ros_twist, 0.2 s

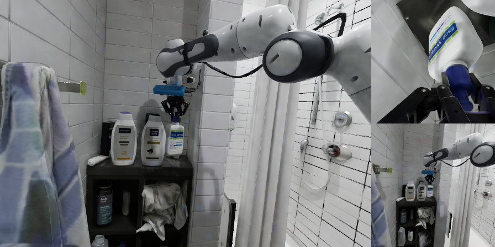R 754 148 205, 23 -23 -95, 73 68 1, 31. Camera -21 526 269, 87 -48 -9, -48 -87 8

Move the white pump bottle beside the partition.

twist: {linear: {x: -0.056, y: -0.003, z: -0.013}, angular: {x: 0.01, y: -0.01, z: -0.81}}
gripper: {position: 0.000}
